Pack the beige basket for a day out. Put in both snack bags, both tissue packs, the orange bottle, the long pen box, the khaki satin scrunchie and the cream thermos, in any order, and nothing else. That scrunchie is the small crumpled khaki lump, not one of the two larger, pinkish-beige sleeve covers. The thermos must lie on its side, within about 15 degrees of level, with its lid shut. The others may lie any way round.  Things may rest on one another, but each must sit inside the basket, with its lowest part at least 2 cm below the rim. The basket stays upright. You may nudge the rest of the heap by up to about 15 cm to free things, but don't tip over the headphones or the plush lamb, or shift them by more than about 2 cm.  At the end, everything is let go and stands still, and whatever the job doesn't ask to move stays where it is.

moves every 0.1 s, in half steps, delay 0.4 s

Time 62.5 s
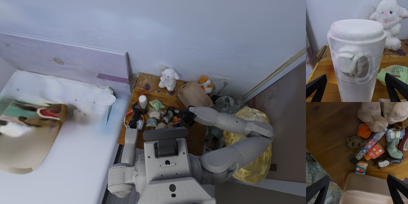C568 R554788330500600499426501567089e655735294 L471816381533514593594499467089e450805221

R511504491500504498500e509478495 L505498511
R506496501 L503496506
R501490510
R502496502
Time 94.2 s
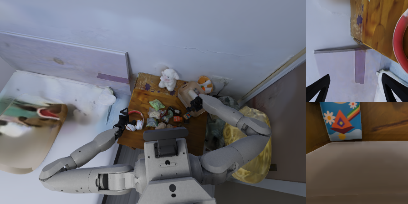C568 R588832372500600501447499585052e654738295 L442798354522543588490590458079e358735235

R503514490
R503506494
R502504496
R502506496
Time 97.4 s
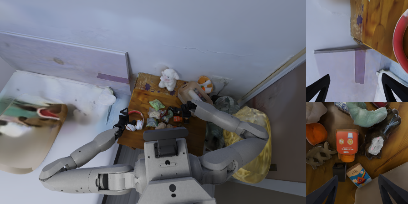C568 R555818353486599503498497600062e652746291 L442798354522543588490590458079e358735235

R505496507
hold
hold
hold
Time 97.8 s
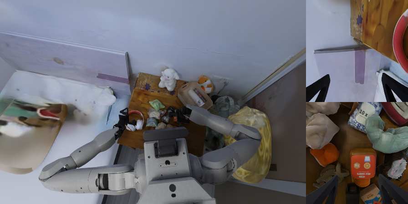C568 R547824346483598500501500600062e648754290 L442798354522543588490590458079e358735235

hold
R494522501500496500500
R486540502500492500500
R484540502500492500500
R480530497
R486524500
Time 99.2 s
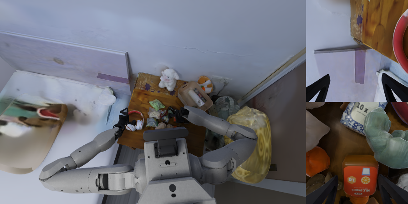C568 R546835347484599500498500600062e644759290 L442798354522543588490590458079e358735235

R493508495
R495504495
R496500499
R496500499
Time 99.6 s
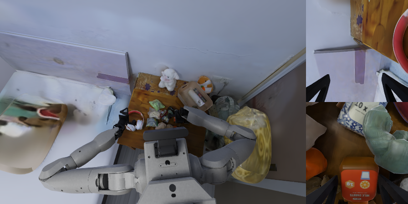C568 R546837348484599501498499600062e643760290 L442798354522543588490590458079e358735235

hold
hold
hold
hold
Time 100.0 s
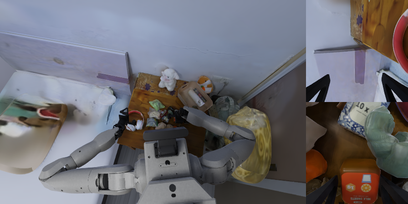C568 R545838348484599500498499600062e643761289 L442798354522543588490590458079e358735235

hold
R500500500500500500494
R500500500500500500494
R500500500500500500489
R500500500500500500489
R500500500500500500489
R500500500500500500489
R500500500500500500494
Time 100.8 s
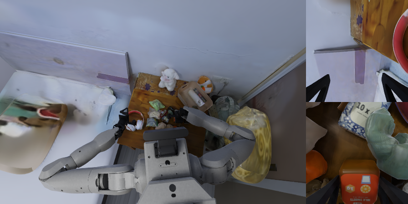C568 R545838347484599500497499600055e643762289 L442798354522543588490590458079e358735235

R500500500500500500494
R506470499500500500494
R514442498500500500505
R521398507
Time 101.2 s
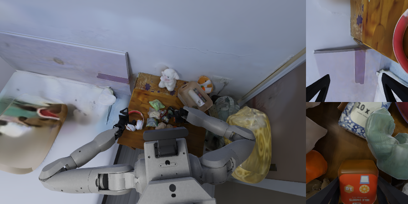C568 R545838347484599500497499600051e643761289 L442798354522543588490590458079e358735235

R533368526504498499500
R541360560506490499500
R544370580504482501500
R550404615506474501500
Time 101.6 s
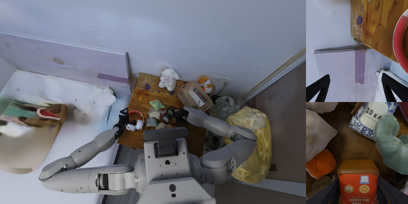C568 R546830344483599497496502600051e645757290 L442798354522543588490590458079e358735235

R551428640506468499500
R549462655506466499500e466494558
R539484654504464501500e451510564
R527504638502466502500
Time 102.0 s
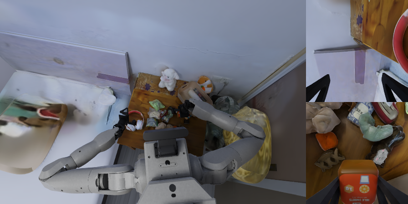C568 R553808355483598494484503599051e649747296 L442798354522543588490590458079e358735235

R524510624500468500500
R517498603504476501500
R510490582504482501500
R501490538502490502500
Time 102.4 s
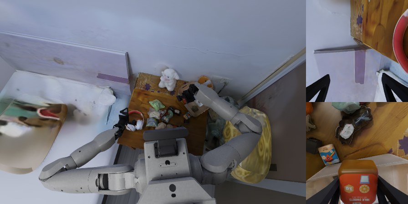C568 R563805384485599492459502591051e643745306 L442798354522543588490590458079e358735235

R500492516
R498494502
R500496502
R500496502
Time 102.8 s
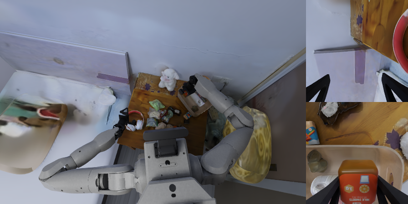C568 R566806398486599491448501585051e636746314 L442798354522543588490590458079e358735235

R500496502
R500496502
R500496502
R500496502
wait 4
R500528502
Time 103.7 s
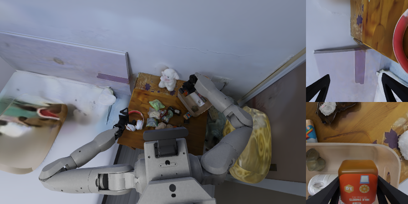C568 R566806399486599491447500585051e635746315 L442798354522543588490590458079e358735235

R499554504
R500578500
R499590492
R495582489
R495570493
R499560496
R500550498
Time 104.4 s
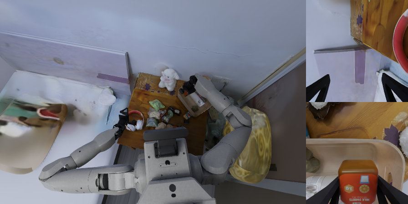C568 R567816401485599492448499585051e633748315 L442798354522543588490590458079e358735235

R499536496
R499532496
R499530496
R499530496
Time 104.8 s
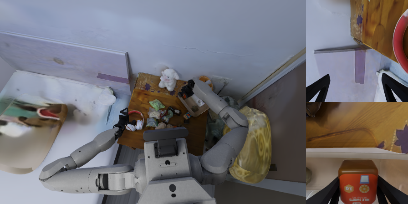C568 R566826400485599491448500585051e631752314 L442798354522543588490590458079e358735235

R501528494
R501526494
R499524496
R499524496
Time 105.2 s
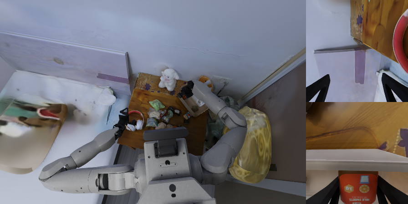C568 R566830400485599491448500585051e629754314 L442798354522543588490590458079e358735235

R499524496
R499518494
R501512494
R499508496
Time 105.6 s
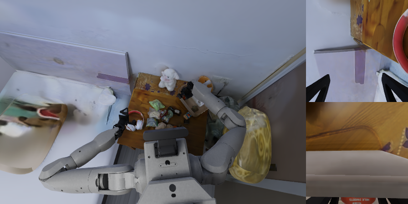C568 R566834400485599491448500585051e629755314 L442798354522543588490590458079e358735235

R500506498
R500506498
R499506496
R500504498
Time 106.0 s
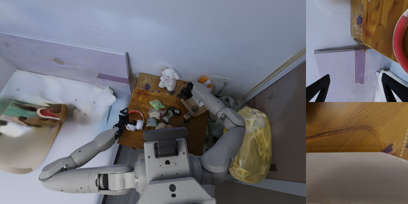C568 R566835400485599491447500585051e628756314 L442798354522543588490590458079e358735235

R500504498
hold
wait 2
R500500500500500500514
R500500500500500500512
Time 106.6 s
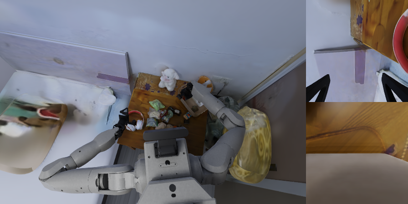C568 R566836400486599491447500585051e628756314 L442798354522543588490590458079e358735235

R500500500500500500508
hold
hold
hold
R500468500
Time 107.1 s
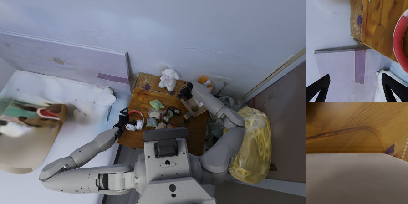C568 R566836400486599491447500585062e628756314 L442798354522543588490590458079e358735235

R500438498
R500394484505500495500
R509364477509502489500
R515368443517498480500
R519388414522496471500
R516434373523494463500
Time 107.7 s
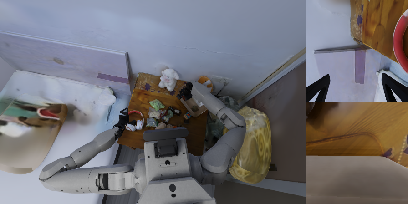C568 R565830398486599490446501584062e630754313 L442798354522543588490590458079e358735235

R517472351525494459500
R515514351525494459500
R512542356525494461500
R509584396516496472500
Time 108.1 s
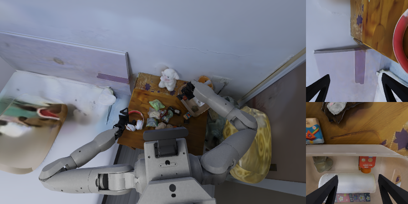C568 R566806387501600503446498584062e641744309 L442798354522543588490590458079e358735235

R499610429508498485500
R500596472505502495500
R500574488
R501536496e494506503
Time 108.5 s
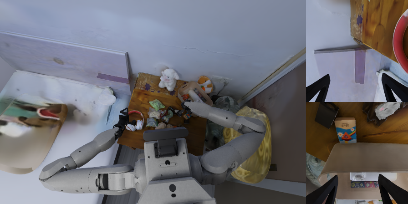C568 R570812357531592523441500581062e648743300 L442798354522543588490590458079e358735235

R502512498e499496506
R502496502
R501494506
R499496504
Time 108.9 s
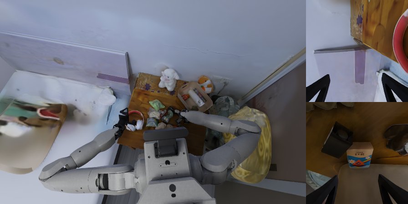C568 R570827353533591524441500581062e647748298 L442798354522543588490590458079e358735235

hold
hold
hold
hold
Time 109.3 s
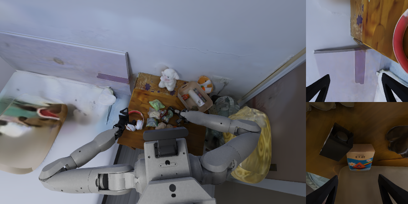C568 R570828354534591524442500581062e647748298 L442798354522543588490590458079e358735235

hold
R509518507
R517534512
R521538513
R518536504
R510530501
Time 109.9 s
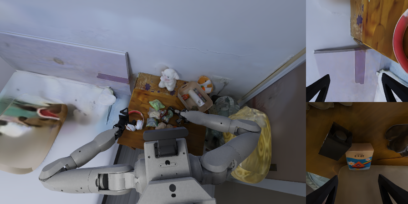C568 R570828354533591525442499581062e647748298 L442798354522543588490590458079e358735235

R506526501
R506524501
R506522499
R506520497
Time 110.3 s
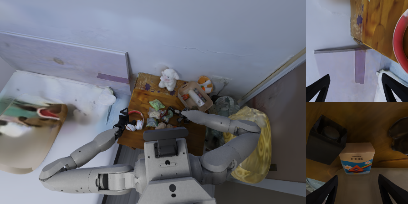C568 R573833358533591525442499582062e647749298 L442798354522543588490590458079e358735235

R506520497
R506520499
R504516499
R501510496
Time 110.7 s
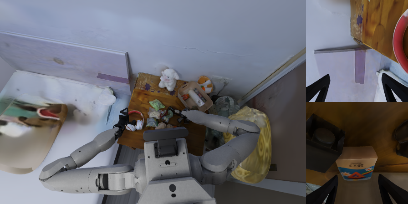C568 R574836358534591525442499582062e646750297 L442798354522543588490590458079e358735235

R499506494
R499506496
R501506496
R499504496
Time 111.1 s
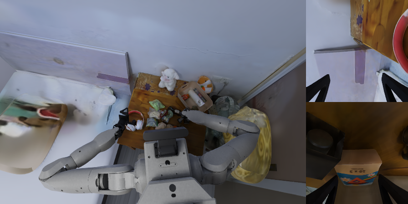C568 R575838359534591525442499582062e646750297 L442798354522543588490590458079e358735235

hold
hold
hold
R502500500500502500494
R500500500500502500494
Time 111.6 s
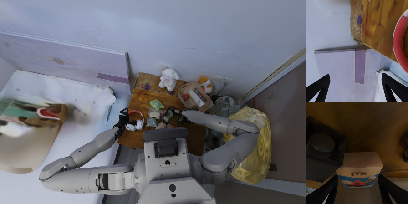C568 R575839358533591525442499582062e646750297 L442798354522543588490590458079e358735235

R500500500500500500489
R500500500500500500489
R500500500500500500489
R500500500500500500489
R500500500500500500494
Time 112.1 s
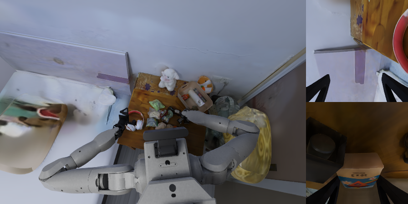C568 R575839358534591525442499582053e646751297 L442798354522543588490590458079e358735235

R500500500500500500494
R491470493500500500494
R480442485500500500505
R462398481
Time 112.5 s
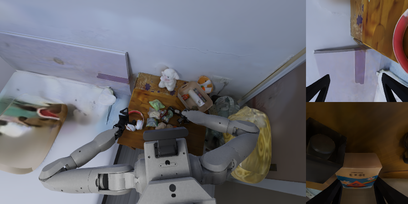C568 R575839358534591525442499582046e646751297 L442798354522543588490590458079e358735235

R455368486
R467354518501502508500
R478356546496502516500
R518400595492504519500
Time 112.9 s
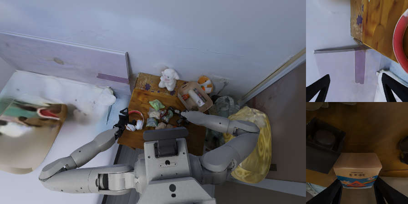C568 R572834354534592522442502582046e646749298 L442798354522543588490590458079e358735235

R546444627489506523500
R567488636487508521500
R571508622486508518500
R551512591488506515500
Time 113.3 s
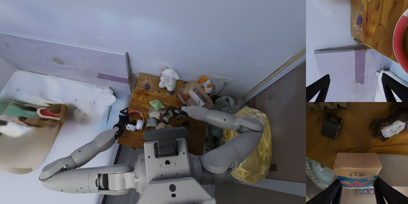C568 R565805360524595518442499582046e648742302 L442798354522543588490590458079e358735235

R536506569493504511500
R510500536497500506500
R498498514
R498496504
